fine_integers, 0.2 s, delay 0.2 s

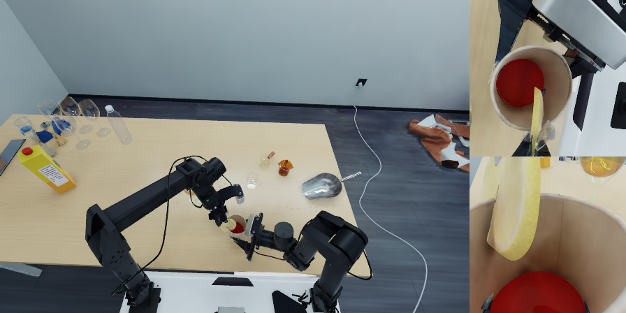R 201 -8 76, 29 94 -18, 96 -30 0, 59. L 204 29 169, -25 -45 -86, -90 -22 38, 5. Camera -86 -2 872, 62 1 -78, 3 -100 1
20094,-796,7589,-15828,-11660,-13128,5903,20382,2948,16918,21050,-15289,803,527

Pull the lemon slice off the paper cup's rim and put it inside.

19985,-886,7310,-15912,-11670,-13029,5574,21330,3601,19241,21040,-15322,839,211
